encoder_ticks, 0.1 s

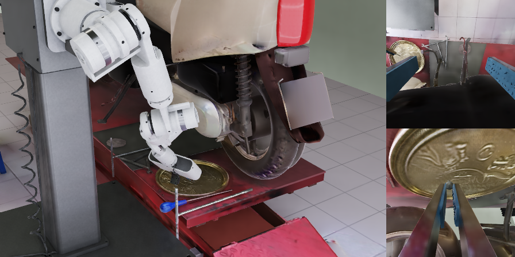R joints -66 106 32 -31 -34 20 -115, 446 24 53, 62 37 -69, -46 89 6, 8. L joints 28 63 -53 -106 -74 132 115, 352 422 425, -3 -2 -100, -6 100 -2, 94. Camera -493 -1502 1036, 48 77 -41, 85 -53 0
1296,3253,2412,1693,1665,2275,745,8,2369,2768,1446,841,1210,3547,3353,94

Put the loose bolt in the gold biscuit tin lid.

1309,3293,2437,1794,1512,2225,876,1,2369,2768,1446,841,1210,3547,3353,94
